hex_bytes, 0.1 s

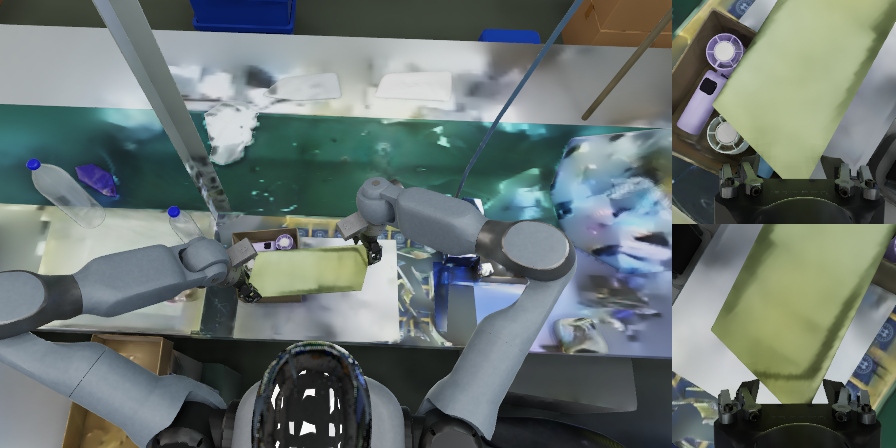R 87 1148 435, -4 100 -4, -50 2 87, 69. L -210 1157 341, 18 98 10, 54 -2 -84, 67. Camera 1267, 1 91 42, 100 -1 0

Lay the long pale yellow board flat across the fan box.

8D89028118017EE8088447396E77D97FB806810833
